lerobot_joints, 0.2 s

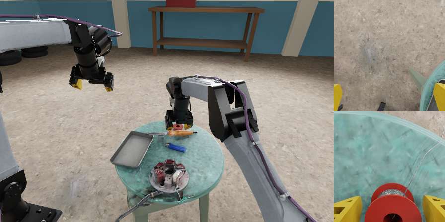R joints 33 151 135 -59 3 12, 474 -27 17, 24 10 -97, 36 -93 -1, 58. L joints -14 101 97 -66 -20 -25, 401 291 216, 39 25 -89, 29 -95 -14, 92. Camera -172 -115 513, 83 18 -53, 21 -98 0
{"right_j1.pos": 33.0, "right_j2.pos": 150.8, "right_j3.pos": 134.6, "right_j4.pos": -59.0, "right_j5.pos": 2.7, "right_j6.pos": 12.2, "right_grip.pos": 62, "left_j1.pos": -13.5, "left_j2.pos": 101.2, "left_j3.pos": 97.2, "left_j4.pos": -65.7, "left_j5.pos": -19.6, "left_j6.pos": -24.9, "left_grip.pos": 99}

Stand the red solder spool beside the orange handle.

{"right_j1.pos": 33.0, "right_j2.pos": 149.5, "right_j3.pos": 133.8, "right_j4.pos": -58.5, "right_j5.pos": 2.7, "right_j6.pos": 12.2, "right_grip.pos": 62, "left_j1.pos": -13.5, "left_j2.pos": 101.2, "left_j3.pos": 97.2, "left_j4.pos": -65.7, "left_j5.pos": -19.6, "left_j6.pos": -24.9, "left_grip.pos": 100}
